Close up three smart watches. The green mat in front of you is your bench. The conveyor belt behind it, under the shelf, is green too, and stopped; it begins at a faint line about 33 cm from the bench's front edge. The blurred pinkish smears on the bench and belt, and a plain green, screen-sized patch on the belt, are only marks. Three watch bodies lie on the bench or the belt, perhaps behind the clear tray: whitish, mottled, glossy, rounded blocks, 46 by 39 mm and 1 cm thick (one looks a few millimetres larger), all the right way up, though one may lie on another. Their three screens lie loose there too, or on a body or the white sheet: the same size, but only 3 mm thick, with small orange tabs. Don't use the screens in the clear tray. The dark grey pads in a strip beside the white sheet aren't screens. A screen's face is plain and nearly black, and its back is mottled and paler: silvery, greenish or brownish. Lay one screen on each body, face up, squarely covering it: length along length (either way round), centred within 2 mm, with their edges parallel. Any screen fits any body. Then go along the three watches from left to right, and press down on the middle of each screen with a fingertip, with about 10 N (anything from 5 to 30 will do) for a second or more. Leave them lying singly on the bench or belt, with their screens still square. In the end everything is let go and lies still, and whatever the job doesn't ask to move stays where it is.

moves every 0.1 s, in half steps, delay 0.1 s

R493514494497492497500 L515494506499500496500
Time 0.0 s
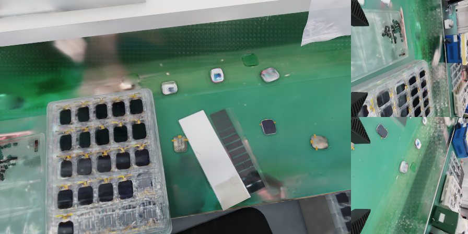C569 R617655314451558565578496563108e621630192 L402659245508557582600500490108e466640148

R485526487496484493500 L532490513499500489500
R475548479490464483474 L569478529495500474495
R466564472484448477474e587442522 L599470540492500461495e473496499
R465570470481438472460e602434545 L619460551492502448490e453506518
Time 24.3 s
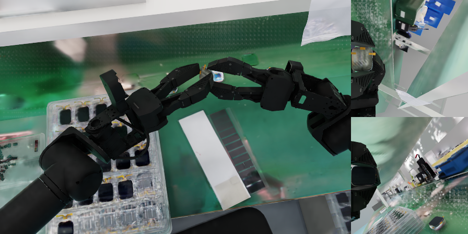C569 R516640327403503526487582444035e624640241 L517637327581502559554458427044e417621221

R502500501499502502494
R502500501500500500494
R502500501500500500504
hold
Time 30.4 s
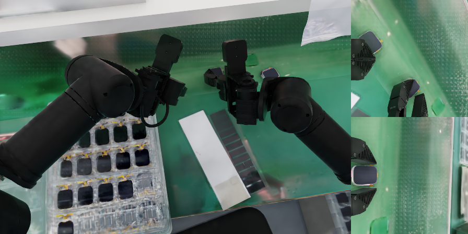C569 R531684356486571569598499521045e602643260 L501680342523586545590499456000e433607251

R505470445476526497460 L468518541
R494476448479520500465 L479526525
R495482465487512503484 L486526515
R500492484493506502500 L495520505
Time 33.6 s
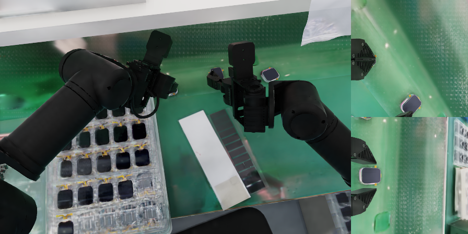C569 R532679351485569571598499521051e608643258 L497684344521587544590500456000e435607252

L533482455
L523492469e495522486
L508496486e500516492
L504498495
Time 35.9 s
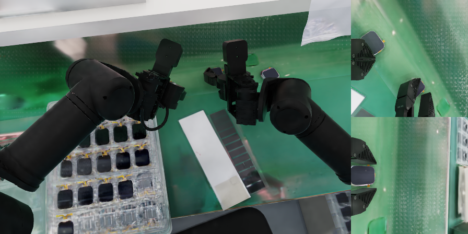C569 R531686358486569571598499520044e605643261 L502682337522587543590499456000e433609250

hold
hold
R500500500500500500485
R500500500500500500485
R500500500500500500489
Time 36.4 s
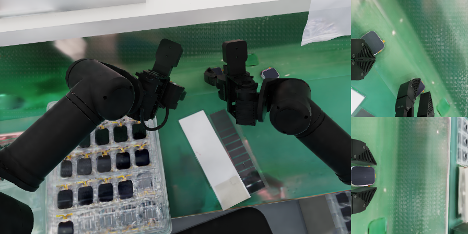C569 R531686357486569571598499521036e605643261 L502682337522587543590499456000e433609250

R500500500500500500494
R500500500500500500494
R500500500500500500494
R500500500500500500504
R501500498
hold
hold
R501500498500500500509
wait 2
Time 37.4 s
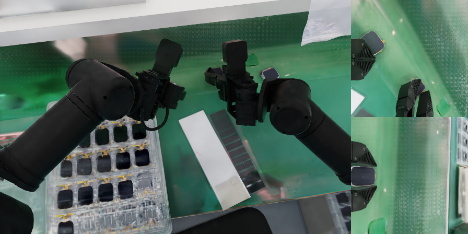C569 R531686357485569571598500521036e605643261 L502682337522587543590499456000e433609250

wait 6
R500498500
R500496500
R500496500
R501496498
R500498500
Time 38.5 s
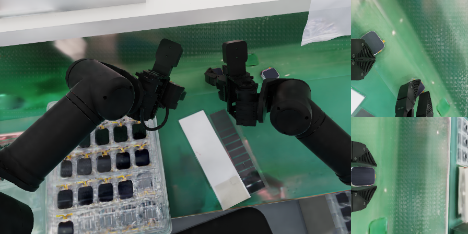C569 R531685357486569571598499521036e605643260 L502682337522587543590499456000e433609250

R500502500
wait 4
L489496516
L479494531
L472502540
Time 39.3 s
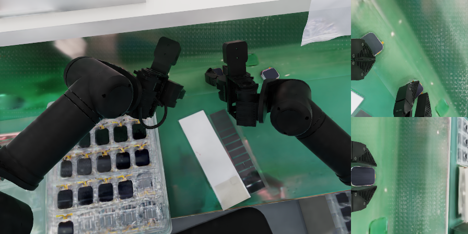C569 R531686357485569571598499521036e605643260 L500681341522587544590499456000e433608251

L473512536502500501500
L481520524
L490526512
L501522502
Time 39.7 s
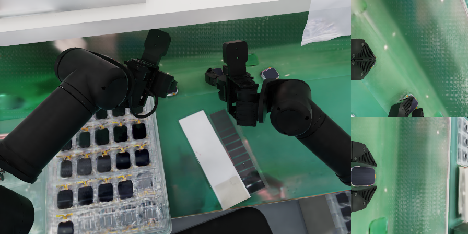C569 R531686357485569571598499521036e605643260 L495683346522587545590500456000e434607252

L502516499
L501512496
L501514496
L500518492
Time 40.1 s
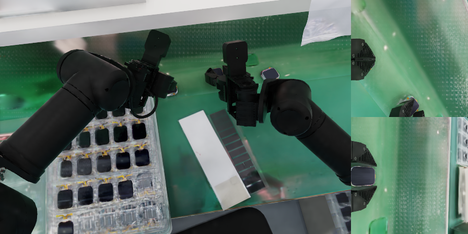C569 R531686357485569571598499521036e605643260 L496685346522587545590500456000e435607252

L499518487496500501500
L495518486
L494522484495500503500
L496520484495500503500
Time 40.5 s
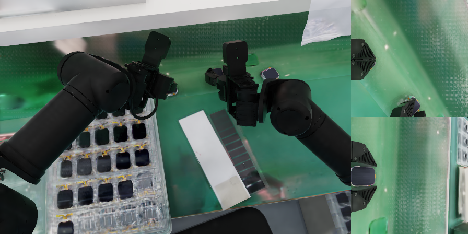C569 R531686357485569571598499521036e605643260 L496686346522587545590500456000e435608252

L496520484
L496520484
L496520484
L495520486
L495520486
L496520484
L496520484
L495520486
L495520486
L496520484
L496520484
L495520486
R500500500500500500514 L495520486
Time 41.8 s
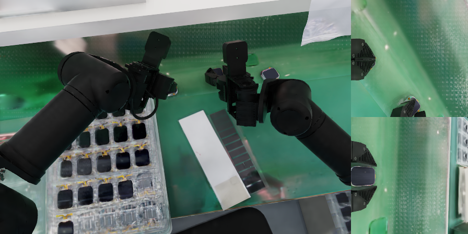C569 R531686357485569571598499521036e605643260 L496686346522587545590500456000e435608252

R500500500500500500509 L496520484
R500500500500500500506 L496520484
L495520486
L495520486
